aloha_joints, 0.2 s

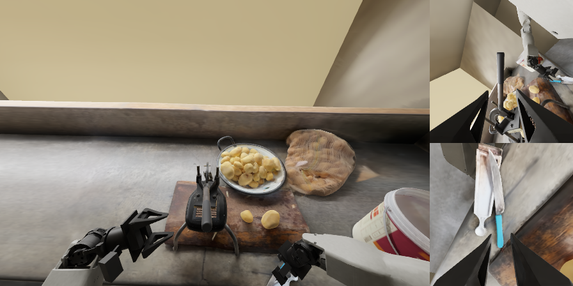R joints -32 -68 80 121 29 -25 60, 296 -242 53, -1 4 -100, 84 54 1, 33. L joints -28 22 19 -129 27 -41 73, 310 188 404, 16 -97 21, -53 -26 -81, 51. Torso joints -65. Base. Camera 155 62 810, 79 -1 -62, 0 -100 1
[-0.480, 0.391, 0.336, -2.255, 0.478, -0.717, 1.281, 0.57, -0.562, -1.195, 1.404, 2.120, 0.505, -0.432, 1.050, 0.37, -0.065, 0.000, 0.000, 0.000]

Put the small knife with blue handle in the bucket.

[-0.480, 0.391, 0.336, -2.255, 0.478, -0.717, 1.281, 0.58, -0.555, -1.183, 1.408, 2.097, 0.510, -0.432, 1.036, 0.37, -0.065, 0.000, 0.000, 0.000]
